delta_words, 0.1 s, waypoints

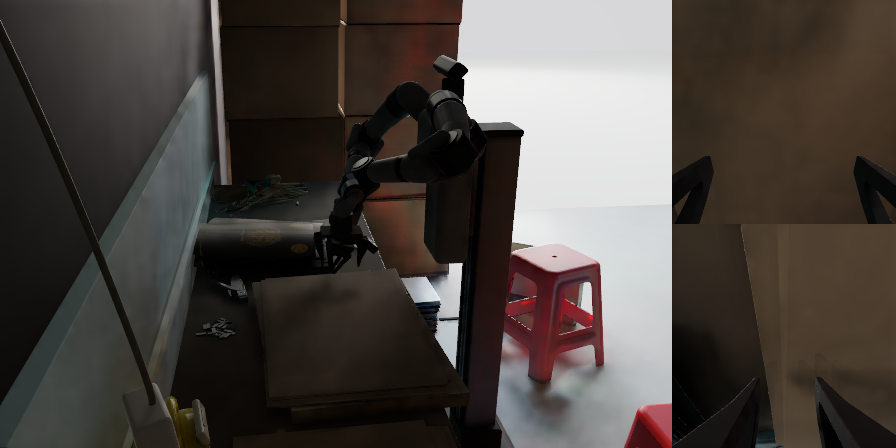R -9 800 1823, -27 96 -4, 14 0 -99, 35. L 12 699 1622, -2 100 -1, 99 2 11, 89. Camera 872, 0 34 94, 100 0 0

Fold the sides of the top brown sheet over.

R right 5 down 6 near 3 tipnear 1 tipright 1 open 1
